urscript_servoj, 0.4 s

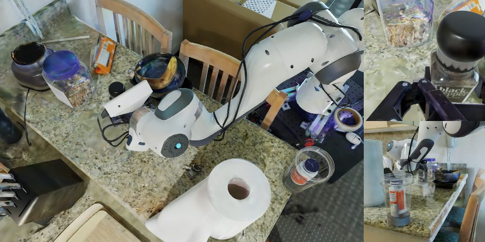R joints 9 45 -23 -74 -52 120 -75, 755 -282 99, 8 -88 -46, -100 -9 0, 55. Camera 868 250 831, -28 -42 -86, -83 55 0
servoj([0.1609, 0.7788, -0.4055, -1.2970, -0.9081, 2.0883, -1.3069])
rq_move(95)

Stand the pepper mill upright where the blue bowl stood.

servoj([0.1654, 0.7813, -0.4109, -1.2963, -0.8950, 2.0862, -1.3176])
rq_move(25)
